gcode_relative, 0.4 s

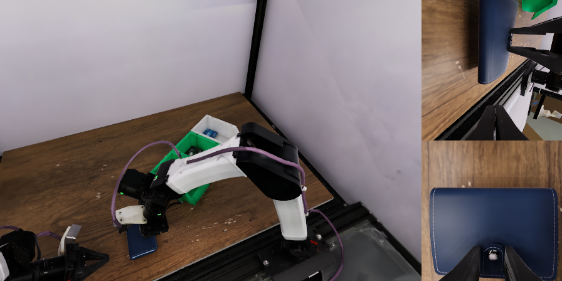R 205 64 49, 0 39 -92, 100 -4 -2, 19. L 162 176 79, 4 -86 -51, 5 -50 86, 0. Camera -117 0 707, 64 -27 -72, -39 -92 0

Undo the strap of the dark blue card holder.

T1 G91 G1 X0.1 Y1.7 Z-12.5 A0.1 B0.0 C0.4 S7.2
T2 G91 G1 X-0.1 Y0.0 Z-0.1 A0.1 B-0.1 C0.1 S0.0
